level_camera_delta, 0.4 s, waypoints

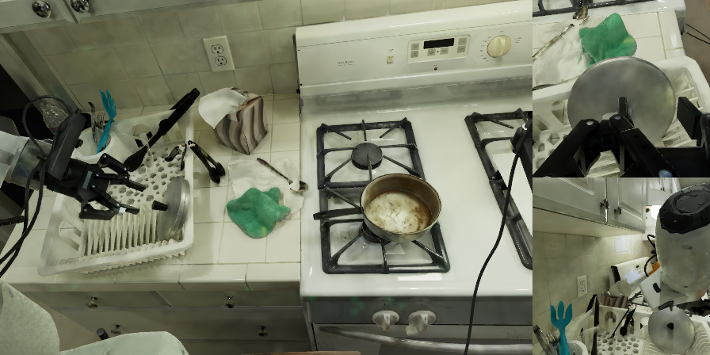R -361 588 445, 72 70 1, -8 10 -99, 52. Camera 772, -12 78 62, 99 15 0

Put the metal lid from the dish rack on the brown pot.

R453529526488479491501
